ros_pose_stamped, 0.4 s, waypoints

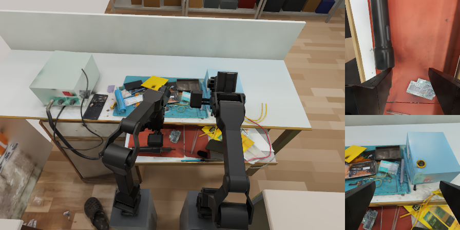R 352 -156 269, 75 -1 -66, -2 -100 -1, 86. L 286 61 77, -4 0 -100, 100 2 -4, 47. Camera -144 -3 864, 56 0 -83, 3 -100 2
right_pose: {position: {x: 0.3516, y: -0.1564, z: 0.2688}, orientation: {x: -0.910, y: 0.014, z: -0.414, w: 0.001}}
right_gripper: {position: 0.0860}
left_pose: {position: {x: 0.2855, y: 0.0609, z: 0.0771}, orientation: {x: -0.702, y: -0.712, z: 0.013, w: 0.014}}
left_gripper: {position: 0.0473}

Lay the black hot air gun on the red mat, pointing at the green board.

right_pose: {position: {x: 0.3517, y: -0.1564, z: 0.2691}, orientation: {x: -0.910, y: 0.014, z: -0.414, w: 0.001}}
left_pose: {position: {x: 0.2475, y: 0.1153, z: 0.0945}, orientation: {x: -0.698, y: -0.716, z: 0.014, w: 0.012}}
left_gripper: {position: 0.0860}
